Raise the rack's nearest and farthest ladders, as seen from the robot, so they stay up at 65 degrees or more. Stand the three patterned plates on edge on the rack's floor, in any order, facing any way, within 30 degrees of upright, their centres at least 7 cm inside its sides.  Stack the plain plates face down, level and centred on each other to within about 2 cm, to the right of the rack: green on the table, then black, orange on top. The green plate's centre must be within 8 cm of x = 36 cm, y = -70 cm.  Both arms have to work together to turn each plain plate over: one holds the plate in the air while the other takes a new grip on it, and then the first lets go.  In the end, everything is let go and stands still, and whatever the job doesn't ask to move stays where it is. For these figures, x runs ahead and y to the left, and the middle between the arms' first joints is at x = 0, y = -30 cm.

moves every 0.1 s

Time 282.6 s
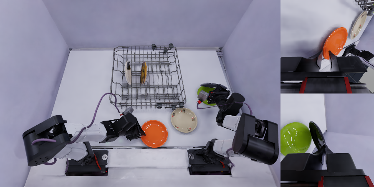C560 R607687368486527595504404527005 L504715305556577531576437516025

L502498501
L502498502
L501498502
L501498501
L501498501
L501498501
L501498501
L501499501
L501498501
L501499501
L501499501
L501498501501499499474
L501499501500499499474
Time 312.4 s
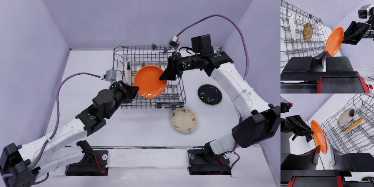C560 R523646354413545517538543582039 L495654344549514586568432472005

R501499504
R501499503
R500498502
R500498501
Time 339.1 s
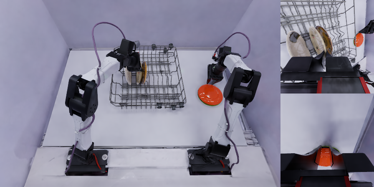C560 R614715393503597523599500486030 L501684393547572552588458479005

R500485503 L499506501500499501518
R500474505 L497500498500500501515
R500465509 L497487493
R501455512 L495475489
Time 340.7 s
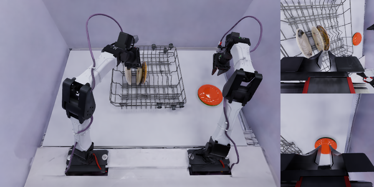C560 R615694395502598522599501486030 L498672390544573553590461480021

R500498503 L500490497
R500497503
R500498502 L501506501
R500498502 L501506501
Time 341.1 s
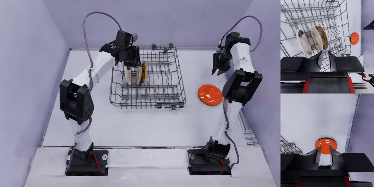C560 R615694395503597522599501485030 L497669389545572553589459479022

R500498502 L501505502
R500498502 L501505502
R500498501 L501505502
L501505502
L501505502
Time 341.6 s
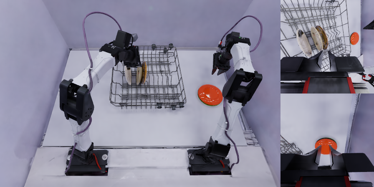C560 R615694396503597523599501485030 L497669389545572553589459479022

L501505502
L500504502
L500502501
hold
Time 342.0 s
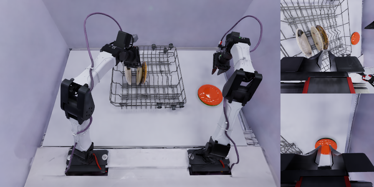C560 R615694396503597523599501485030 L498671389545572552589459480022

hold
hold
hold
hold
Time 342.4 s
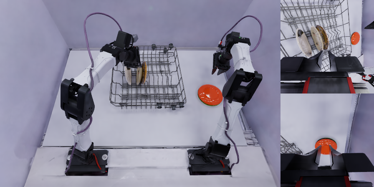C560 R615694396503597523599501485030 L498671389545572552589459480022

hold
hold
hold
hold
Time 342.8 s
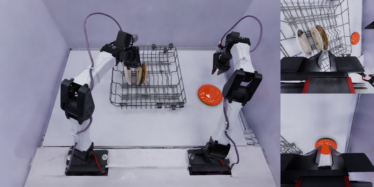C560 R615694396503597523599501485030 L498671389545572552589459480022

hold
hold
hold
hold
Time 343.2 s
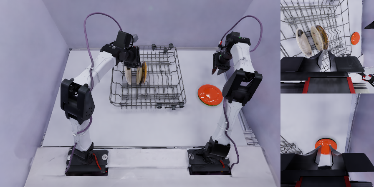C560 R615694396503597523599501485030 L498671389545572552589459480022

done
